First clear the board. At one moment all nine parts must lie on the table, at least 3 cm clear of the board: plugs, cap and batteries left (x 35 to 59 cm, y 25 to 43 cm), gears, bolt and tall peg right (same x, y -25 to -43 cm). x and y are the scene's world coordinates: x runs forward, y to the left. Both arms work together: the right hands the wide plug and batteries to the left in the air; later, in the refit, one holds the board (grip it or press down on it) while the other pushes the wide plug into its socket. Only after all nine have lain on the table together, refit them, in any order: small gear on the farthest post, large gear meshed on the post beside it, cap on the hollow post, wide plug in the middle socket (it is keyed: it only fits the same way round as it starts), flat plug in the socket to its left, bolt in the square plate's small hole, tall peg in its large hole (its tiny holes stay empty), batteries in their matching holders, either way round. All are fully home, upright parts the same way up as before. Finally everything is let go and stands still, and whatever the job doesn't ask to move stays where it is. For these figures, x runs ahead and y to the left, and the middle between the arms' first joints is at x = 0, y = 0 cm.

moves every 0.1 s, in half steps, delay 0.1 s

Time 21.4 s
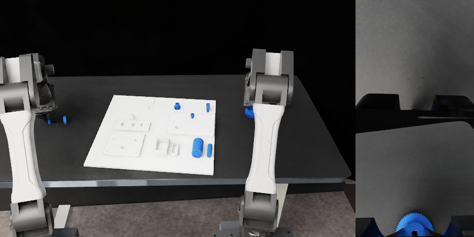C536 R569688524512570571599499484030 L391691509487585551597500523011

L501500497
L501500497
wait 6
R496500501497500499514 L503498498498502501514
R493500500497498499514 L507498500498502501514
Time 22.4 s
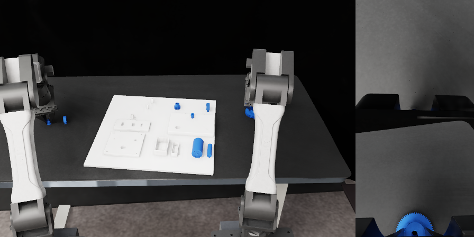C536 R569688524512570571599499484031 L391691509488585551597500524011

R494500502498498501512 L507498500500502500513
R492500503 L505494507
R492500503 L505496507
R492500503 L505496507
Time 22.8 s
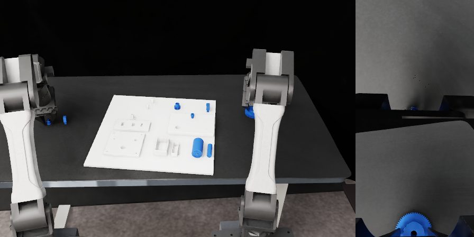C536 R569688524512570571599499484043 L392691508488586550597500523023

R491452508509498499500 L503440512515500504500
R489406512518498498500 L502386518526498506500
R473400514517494496500 L513364523531490506500
R460394515519492496500 L521350531532482505500
R415410514514482495500 L569388506513470494500
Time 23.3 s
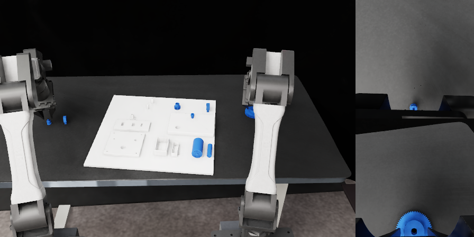C536 R568685523512569571599499484043 L392683508486582555597499525023

R374430511506474498500 L618428485493464483500
R343444508501468497500 L643444468483466482500
R335442514502466499500 L641440462480466485500
R337434524506468498488 L630428464484462487527
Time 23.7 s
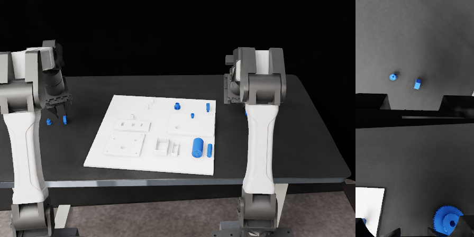C536 R548684521501573568600499499043 L410678498487592538593498537023

R341438526506468498488 L629426472487456487527
R352454521502470499500 L629436480491454487513
R365476515497474499500 L630452484491454487500
R387486512497478499500 L616470489491456487500
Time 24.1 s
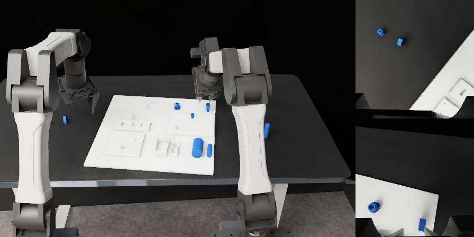C536 R521678522488574566598499519033 L431668486487597519585501552050

R400482513500482500500 L604478492491460487500
R420476514503486501500 L585480500495466489500
R431472516504488502500 L574480505499472488500
R457474515504492502500 L552484513503482491500
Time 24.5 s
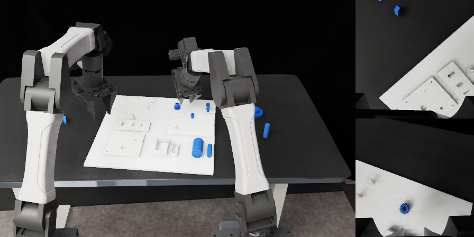C536 R507679522482578561596499529032 L445665481488599507575504566049

R476476514506496501500 L535488515505488494500
R486478512 L524492517507494495500
R488478511 L520492515505498497500
R488478511 L520492515505500497500
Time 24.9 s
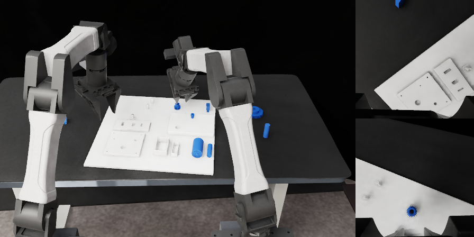C536 R504679523481578560595499531032 L448665481489599506571504570049

R488478511 L520492515505500497500
R488480511 L517494510
R492488506 L512496507
R494496502 L505498504
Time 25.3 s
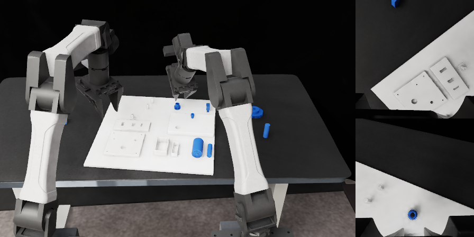C536 R503676524480576562595499531032 L450664482490599507571502570049

hold
hold
hold
hold
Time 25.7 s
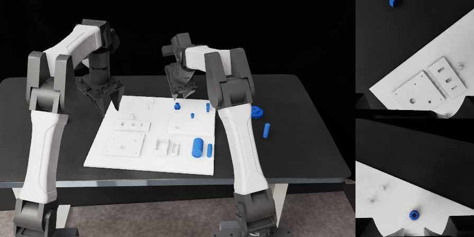C536 R502676524480576562595499531032 L450664483491599508571501571049

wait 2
R501512512
R501524523501502502500
R500536529
R499542530503502501500
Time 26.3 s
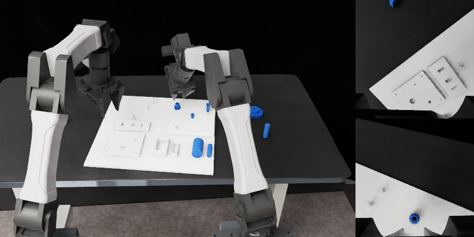C536 R502678526480576562595499531032 L450664483491599508571501571049

R498534526
R501524519
R502514513501502502500
R502512511
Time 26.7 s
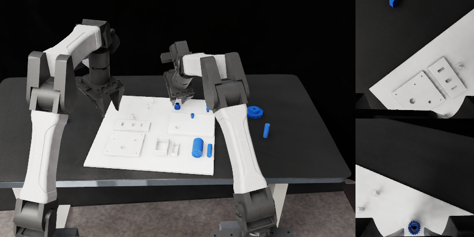C536 R501685528480576561595499531032 L450664483491599508571501571049

R501508509
R503506508
R503502508
R503498508
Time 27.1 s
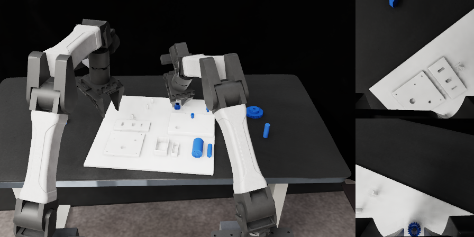C536 R501686529480577561595499531032 L450664483491599508571501571049

R503496508
R503496508
R502498506
hold
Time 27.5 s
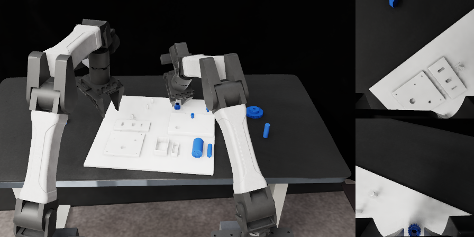C536 R500686529480576562595499531032 L450664483491599508571501571049

hold
hold
R503500501500500500469
R503500501500500500469
R503500501500500500484
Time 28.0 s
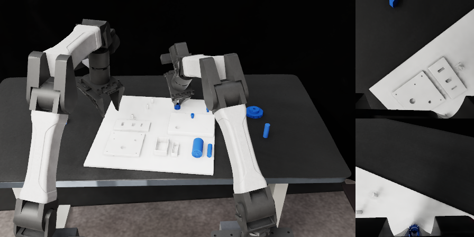C536 R500686529480576562595500531014 L450664483491599508571501571049

R503500501500500500488
R503500501500500500488
R503500501500500500488
R502464503506500501490
R502428506512500504490
R511402502518502505490
R522380497521504505490
R563384486517512503490
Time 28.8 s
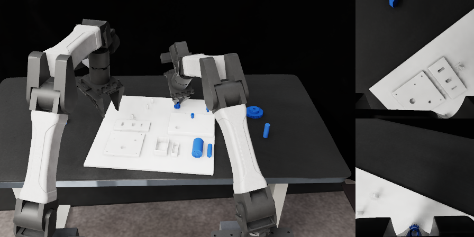C536 R500684530480575563595500531013 L450664483491599508571501571049

R601406474511520502490
R636450465503526501490
R653486458497530499490
R653504454493530500490
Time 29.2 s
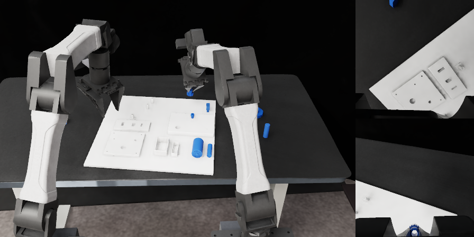C536 R515672529485571569598500521013 L450664483491599508571501571049

R645504454494528499490
R622494463497524499490
R604486465500520500490
R577502471502516499490
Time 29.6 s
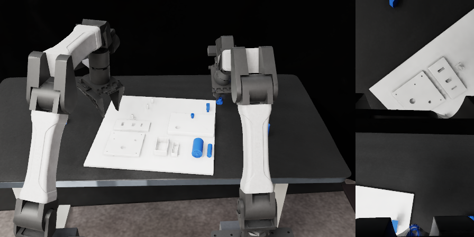C536 R539678524497575567600500505013 L450664483491599508571501571049

R560522471502512499490
R537534472499506498490
R520540472494504499490
R510530479494500499490
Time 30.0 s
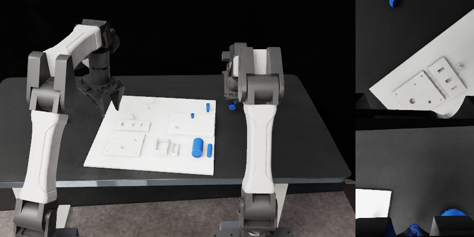C536 R549682523502574568600500498013 L450664483491599508571501571049

R505532479493500500490
R504538478490500500490
R506544477487500499490
R505542475489500498490
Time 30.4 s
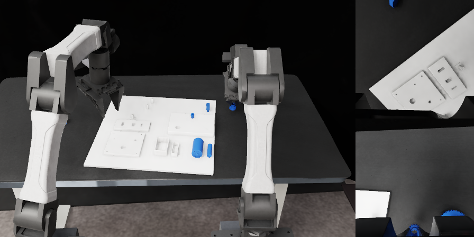C536 R549683523502573568600500497013 L450664483491599508571501571049

R506532477492500498490
R505522479493500500490
R504522478493500500490
R506522477492500498490
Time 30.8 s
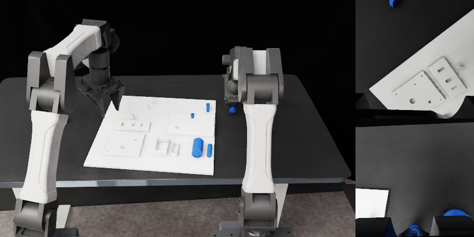C536 R549685523502574567600500497013 L450664483491599508571501571049

R506522477492500498490
R505518479494500499490
R504510488
R503502493
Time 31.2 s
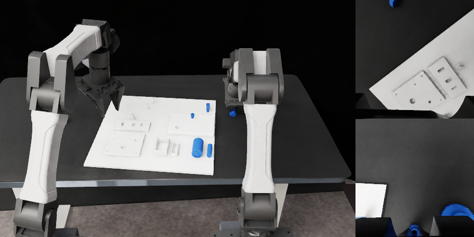C536 R550688521502576565600500497013 L450664483491599508571501571049

R502498496
R502500496
R502500496499500498514
R502498496499500498514
R501498497500500500513
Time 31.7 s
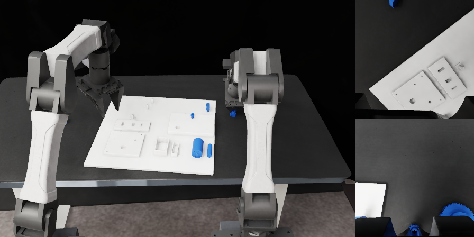C536 R550688520502576565600500497021 L450664483491599508571501571049

R498494501
R498490504
R499490506
R499490506
R500442510512500499500
R499396513522500500500
R491378518526498499500
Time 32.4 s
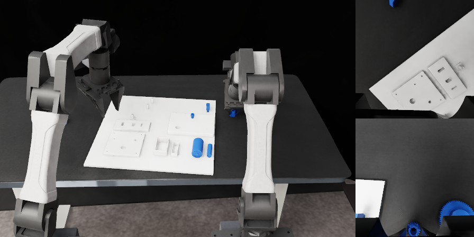C536 R550688520502576565600500497025 L450664483491599508571501571049

R484376523528496498500
R454422500509490499500
R425464479492482498500
R392482470482474498500
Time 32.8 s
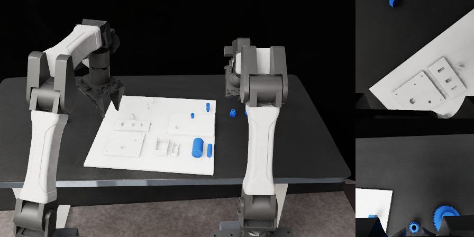C536 R549676519502573569600499498025 L450664483491599508571501571049

R365478473481468496500
R366470485486470497500
R378478489487472499500
R402498487486478497500
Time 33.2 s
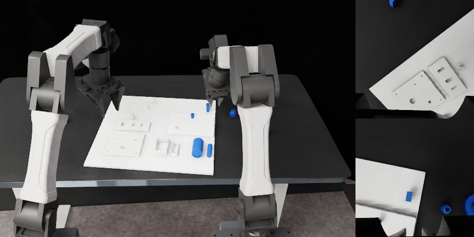C536 R530674511493582556599499514025 L450664483491599508571501571049

R416512487484482499500
R431516491486486497505
R440510497490488500505
R456504506496492501500
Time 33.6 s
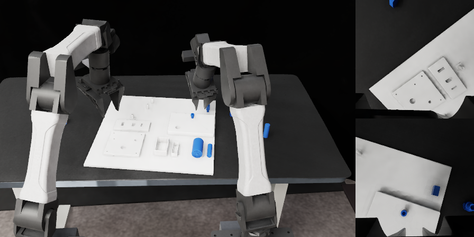C536 R519675506489588547597499524028 L450664483491599508571501571049

R471500510
R478502510
R481504511
R481506511
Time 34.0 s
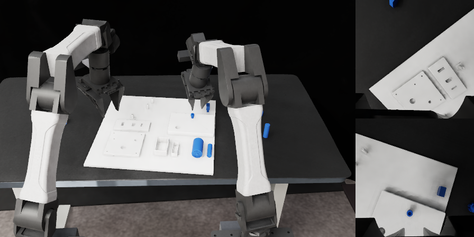C536 R517675506489588546597499525030 L450664483491599508571501571049

R480506509
R482504505
R487502502
R494498502
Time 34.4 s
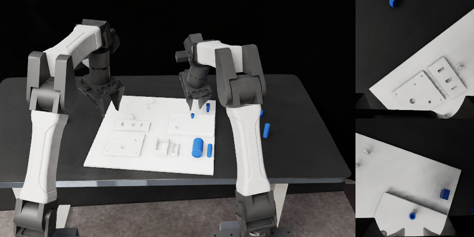C536 R515675507488588546596499527030 L450664483491599508571501571049

hold
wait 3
R503516508501502502500
R503528515
R502540518
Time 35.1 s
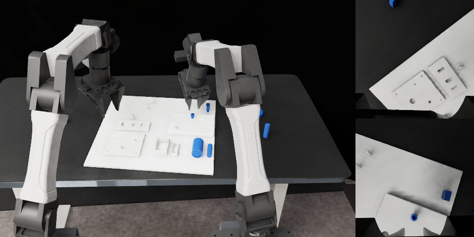C536 R514676508488588546596499527030 L450664483491599508571501571049

R501546512500502500500
R500542507
R502538499
R506540491493500497500
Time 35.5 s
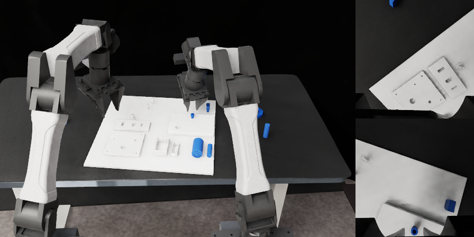C536 R513680512487586549596500526030 L450664483491599508571501571049

R507544488491500497500
R505538487492500498500
R505526489
R505516489
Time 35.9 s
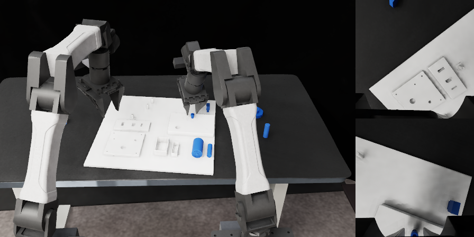C536 R513684512488587547597500526030 L450664483491599508571501571049

R505514489
R505514489
R505514489
R505514489
R504508492
hold
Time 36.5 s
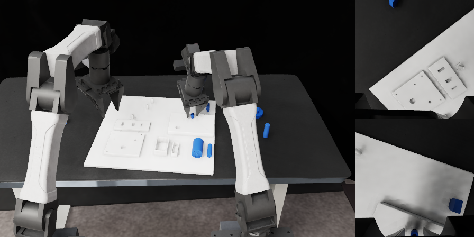C536 R513686510488588546597500526030 L450664483491599508571501571049

R501496502
R501496502
R501496502502500499470
R503496501502500499470
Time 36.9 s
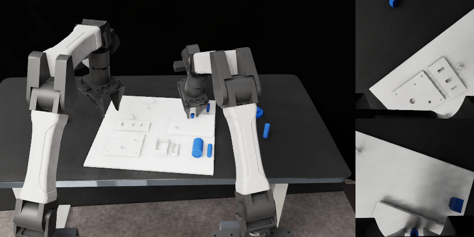C536 R513686510488588545597500526023 L450664483491599508571501571049

R501496502500500500484
R501496502500500500491
R501496502500500500491
R501496502500500500491
R501482502506500501491
R499466503508500502491
R499456503508500502491
R499446503511500502491
R499426506515500504491
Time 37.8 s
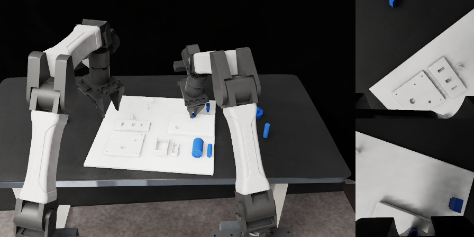C536 R513686510488588546597500526009 L450664483491599508571501571049

R499408506521500505491
R508400502521502505491
R517402496521504505491
R551428482514512503491
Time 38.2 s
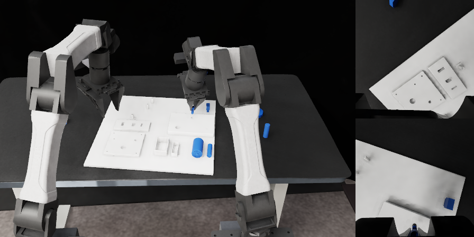C536 R513677511486585551597500526009 L450664483491599508571501571049

R585456471508520502491
R623486464500530500491
R643500461497534499491
R637506462497534499491
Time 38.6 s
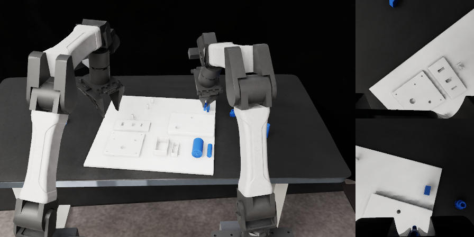C536 R526673506491584553599500516009 L450664483491599508571501571049

R623506467497530499491
R605508472500526500491
R596510473502524499491
R570522479500516500491
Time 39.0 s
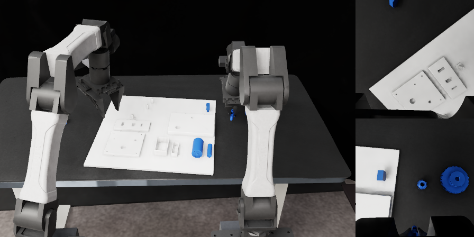C536 R547679500501587549600500499009 L450664483491599508571501571049

R546532486500510500491
R521530495
R510530493497502499491
R508528494494500499491
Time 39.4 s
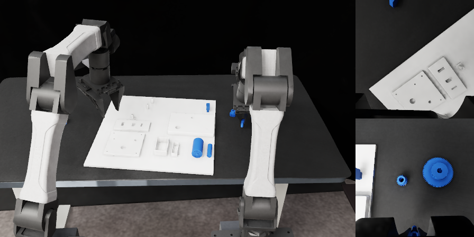C536 R554683498504587549600500493009 L450664483491599508571501571049

R508530497493500500491
R508528497494500499491
R508520497
R507510500
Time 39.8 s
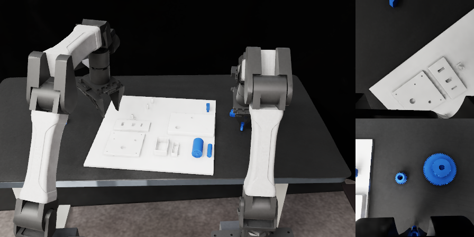C536 R554686498504588548600500493009 L450664483491599508571501571049

R508510497
R508510497
R508510497
R507510495
R507510495
R505508497
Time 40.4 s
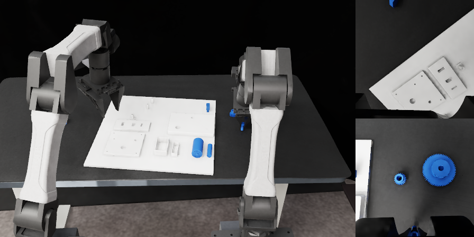C536 R554687498504588548600500493009 L450664483491599508571501571049

R502504499
hold
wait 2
R498498501500500500514
R497500499500500500514
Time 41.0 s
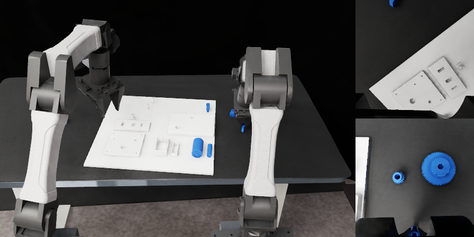C536 R555687498504588547600499493009 L450664483491599508571501571049

R496440498514502500513
R495380496530502499500
R479358469539506497500
R463352450545508496500
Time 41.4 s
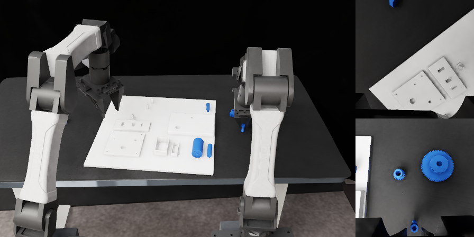C536 R555683495504586551600499493022 L450664483491599508571501571049

R436406425544510497500
R410462411542510498500
R400500399536512500500
R403506397536518500500
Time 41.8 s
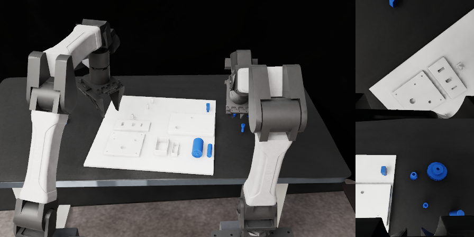C536 R544669484507570571600498492022 L450664483491599508571501571049

R411500406537520501500
R417496414536520502500
R428498426528514502500
R432498435524508503500
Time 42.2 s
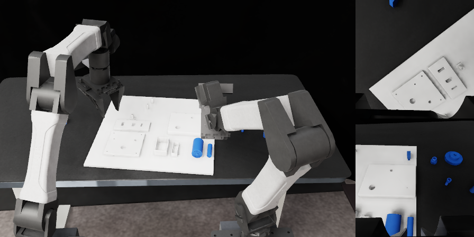C536 R526674466507559580600497493022 L450664483491599508571501571049

R449502450524510503522
R460508459523512506522
R481510472519514506510
R490512482515514504500
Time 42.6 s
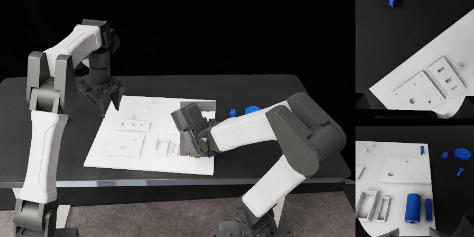C536 R516677457506551586600497495046 L450664483491599508571501571049

R498504494511512505500
R499498496508508504500
R497490499506506505500
R494490499505502504500
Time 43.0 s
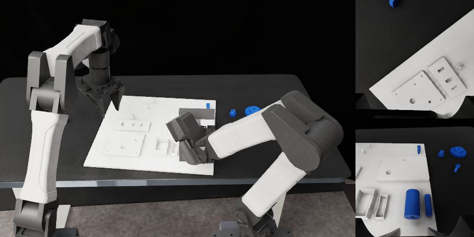C536 R516680456510548587599497490044 L450664483491599508571501571049

R492490498503502505500
R492490498
R493492500
R496492501
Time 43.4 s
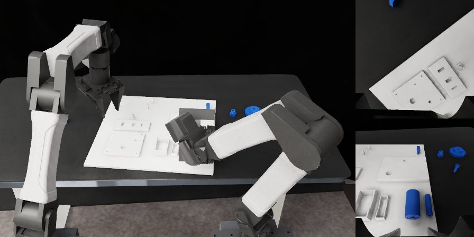C536 R515679456511547587599498489044 L450664483491599508571501571049

R496492501
R497492502
R497492502
R497492502
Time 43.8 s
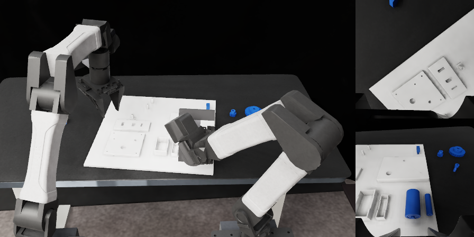C536 R515679455511547587599498488044 L450664483491599508571501571049

R497492502
R497494502
R497494502
R497494502
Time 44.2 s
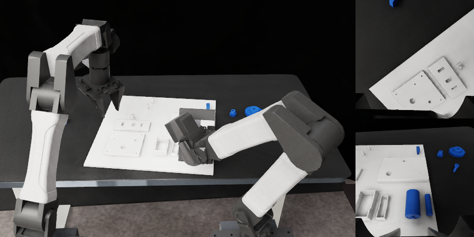C536 R515679455511547588599499488044 L450664483491599508571501571049

R497494502
R498496504
R498496504
R497498502
R497498502
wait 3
R504508519
R506514537503502501500
R511528548502500499500
